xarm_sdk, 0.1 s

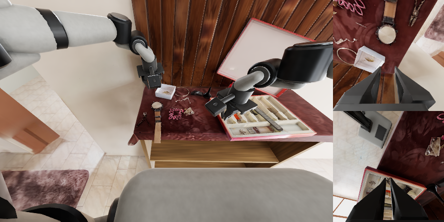R 339 -162 62, 2 0 -100, 90 44 2, 10. L 514 121 81, 14 0 -99, -26 97 -4, 34. Base. Camera 65 58 374, 70 -1 -72, 0 -100 1
right.set_servo_cartesian([339.4, -162.5, 62.2, 179.0, 0.3, 116.2])
right.set_gripper_position(97)
left.set_servo_cartesian([514.0, 121.0, 81.1, -177.8, 7.7, -164.8])
left.set_gripper_position(323)
base.move(0.0, 0.0, 0.0)

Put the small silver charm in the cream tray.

right.set_servo_cartesian([316.0, -196.6, 56.8, 180.4, 0.2, 102.8])
right.set_gripper_position(60)
left.set_servo_cartesian([514.2, 121.0, 81.1, -177.8, 7.7, -164.8])
left.set_gripper_position(320)
